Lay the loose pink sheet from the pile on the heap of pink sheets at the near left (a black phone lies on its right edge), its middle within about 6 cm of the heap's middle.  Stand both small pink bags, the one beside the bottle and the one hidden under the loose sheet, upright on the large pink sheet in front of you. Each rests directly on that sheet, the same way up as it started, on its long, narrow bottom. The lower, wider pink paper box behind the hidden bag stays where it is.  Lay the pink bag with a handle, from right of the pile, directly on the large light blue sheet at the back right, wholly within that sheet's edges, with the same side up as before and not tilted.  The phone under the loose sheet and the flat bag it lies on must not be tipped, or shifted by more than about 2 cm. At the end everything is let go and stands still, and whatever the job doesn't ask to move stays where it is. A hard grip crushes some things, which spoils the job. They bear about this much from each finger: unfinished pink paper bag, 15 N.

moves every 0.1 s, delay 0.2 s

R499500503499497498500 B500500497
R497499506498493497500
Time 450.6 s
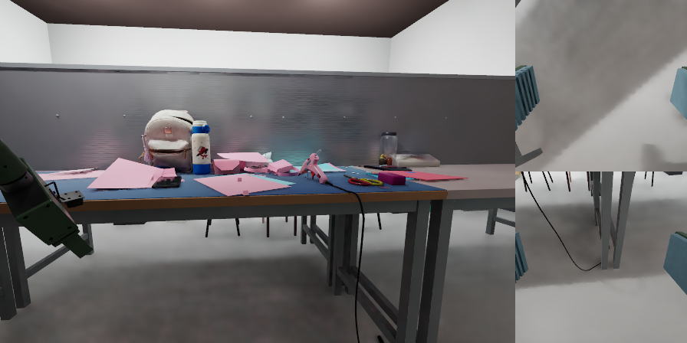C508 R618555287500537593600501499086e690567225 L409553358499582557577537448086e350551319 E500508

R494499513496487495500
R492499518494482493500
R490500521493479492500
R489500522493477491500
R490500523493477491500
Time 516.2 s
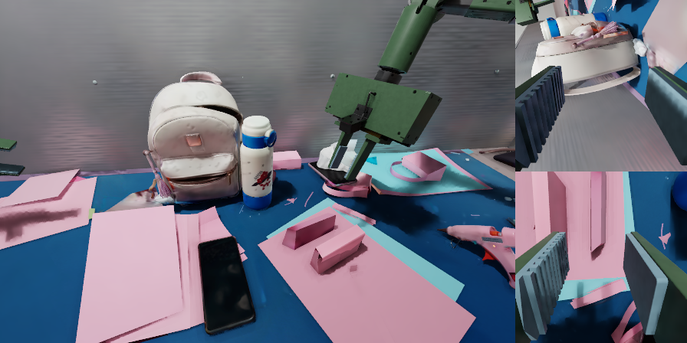C535 R538560336472594483450500586034e629499305 L389553338590534526464593505053e310563244 E500534

hold
hold
hold
hold
hold
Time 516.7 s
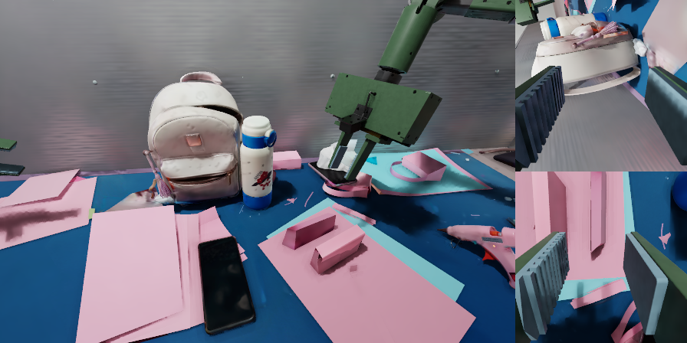C535 R539560336472594483450500586034e629499305 L389553338590534526464593505053e310563244 E500534

done
